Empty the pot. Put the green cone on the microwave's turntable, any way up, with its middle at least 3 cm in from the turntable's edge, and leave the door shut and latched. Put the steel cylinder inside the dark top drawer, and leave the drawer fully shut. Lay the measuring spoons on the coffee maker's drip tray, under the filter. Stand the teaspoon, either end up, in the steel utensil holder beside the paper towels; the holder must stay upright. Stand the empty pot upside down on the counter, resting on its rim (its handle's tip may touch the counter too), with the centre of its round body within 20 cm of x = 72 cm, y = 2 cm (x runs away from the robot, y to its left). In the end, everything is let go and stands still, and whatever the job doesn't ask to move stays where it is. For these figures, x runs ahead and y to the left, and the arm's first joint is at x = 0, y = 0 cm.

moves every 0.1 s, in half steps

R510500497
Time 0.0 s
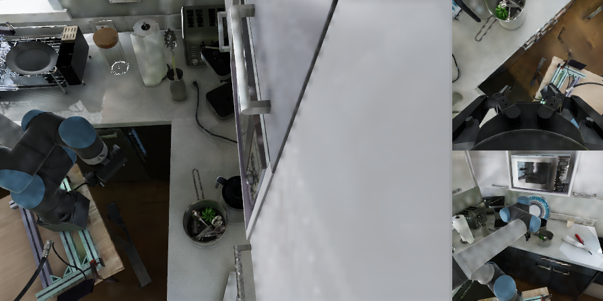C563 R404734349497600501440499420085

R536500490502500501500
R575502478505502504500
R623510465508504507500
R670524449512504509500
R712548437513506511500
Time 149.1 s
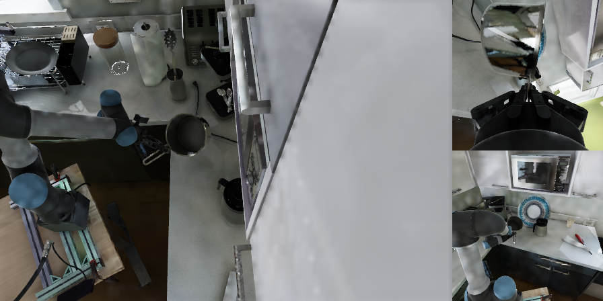C563 R443766389588516456489415448005

R508460518561492470495
R508460518561490470495
R508458518561490470495
R507458520561490470495
R507458520561490470495
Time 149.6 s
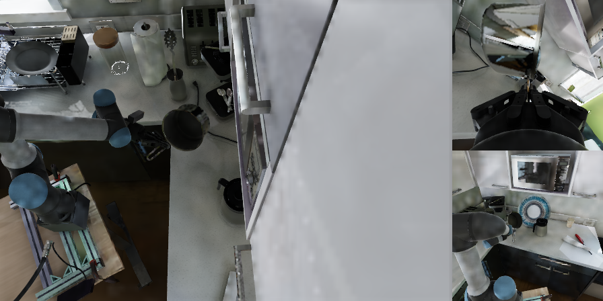C563 R444760391592515465481438424005

R507458520561490470495
R508458518562490468495
R508458518562492468495
R508468514548494476495
R505476510534496483495
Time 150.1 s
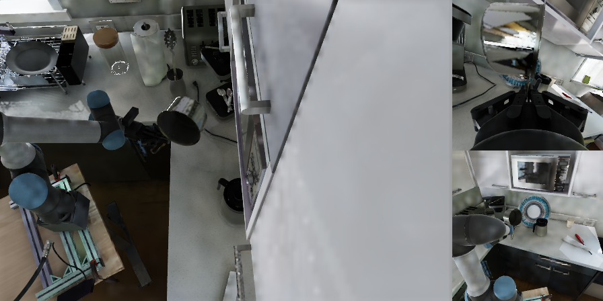C563 R445754394596510473477466409005

R504486506519498490495
R502492505510498495495
R501496503
hold
hold
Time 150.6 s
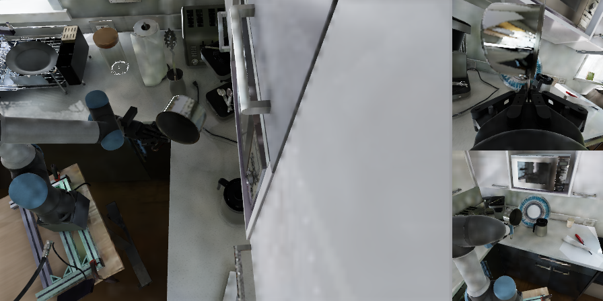C563 R445753395596509474478473406005

hold
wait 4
R504504501505500498495
R507508505512500496495
R510516506521500495495
R515524510531502493495
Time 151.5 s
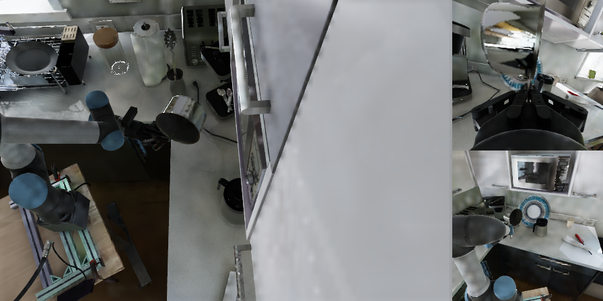C563 R446753395596509475477478405005

R518532514542502493495
R523538518551502490495
R526544521558502488495
R530550522565502487495
R531554525572502487495
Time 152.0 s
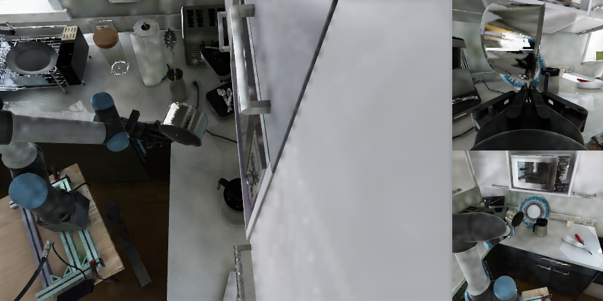C563 R449759397597510476476505403005

R535560527577502485495
R535564527581502485495
R537568527585504486495
R537570527588504485495
R535574527589506486496
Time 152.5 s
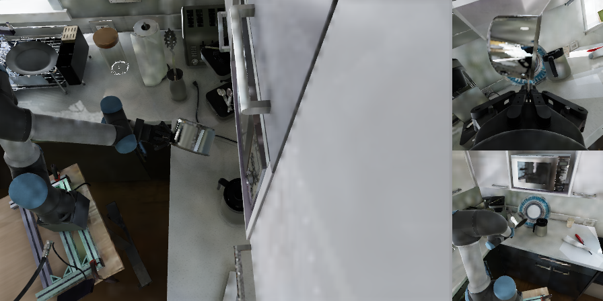C563 R453768401597512479476546414005

R535574527591506486496
R533576526591506488496
R531576525591506488496
R529576524588506489496
R527574524585506491496
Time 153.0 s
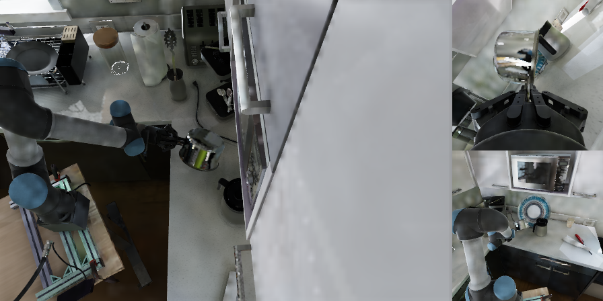C563 R458779405597514483478581446005

R524572520581506491496
R522568520576506491496
R519564516569506493496
R518560515563506493496
R516554513556506494496
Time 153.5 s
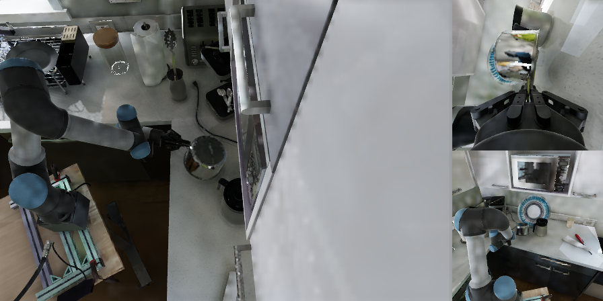C563 R461788407598516485481596481005

R513546511547506495496
R512538509537504498496
R508528507527504498495
R507520505517502500495
R505512504511502500495
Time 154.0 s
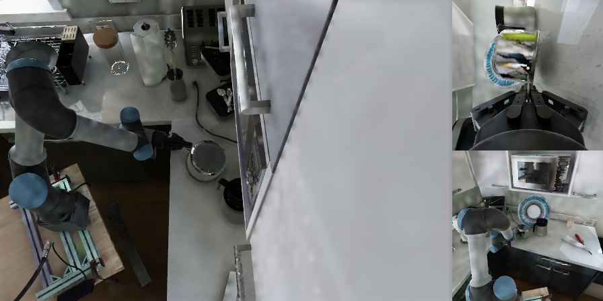C563 R462793408598517486483599500005

R503510503
R501508503
R499508502
R499508502
R497508501
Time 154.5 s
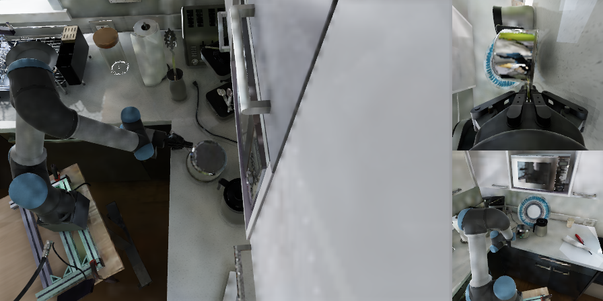C563 R463793409598517486484599503005

R498506499
R498506499
R498504499
R498504499
R497508501489492511535
R499512504484484519535
R500516506476476527535
